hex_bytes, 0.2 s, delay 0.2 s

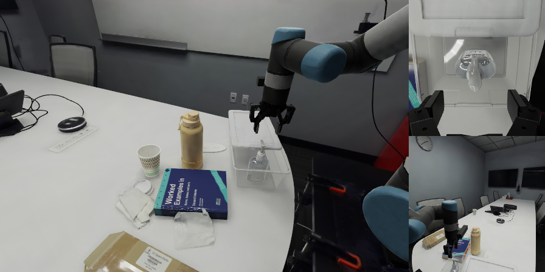R 219 355 566, 0 100 0, 100 0 -5, 60. Camera 597, 1 56 83, 100 -2 0

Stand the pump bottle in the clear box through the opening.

7FA80B8207FC7F58024A4
